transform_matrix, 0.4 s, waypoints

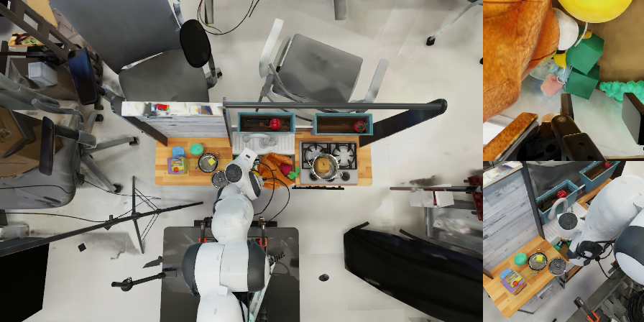R 649 -50 108, 23 -19 -95, -22 94 -24, 43. Camera 528 -16 1308, 10 0 -99, 4 -100 0
matrix: -0.947 -0.224 0.229 0.649 -0.270 0.944 -0.190 -0.050 -0.174 -0.242 -0.955 0.108; gripper: 0.043

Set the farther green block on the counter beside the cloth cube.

matrix: -0.959 -0.186 0.215 0.664 -0.230 0.952 -0.200 -0.062 -0.167 -0.241 -0.956 0.053
